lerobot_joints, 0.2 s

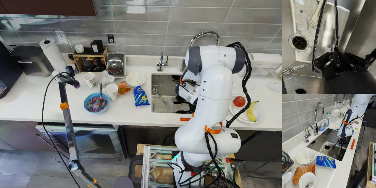R joints 2 34 -7 -141 37 173 -146, 417 -92 86, -1 0 -100, -97 -25 1, 7. Camera -267 249 1131, 62 5 -78, 8 -100 0
{"j1.pos": 2.4, "j2.pos": 33.6, "j3.pos": -7.3, "j4.pos": -141.3, "j5.pos": 37.4, "j6.pos": 172.9, "j7.pos": -146.0, "grip.pos": 7}

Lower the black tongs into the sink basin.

{"j1.pos": -4.4, "j2.pos": 40.6, "j3.pos": -2.4, "j4.pos": -136.4, "j5.pos": 36.1, "j6.pos": 176.7, "j7.pos": -148.1, "grip.pos": 0}
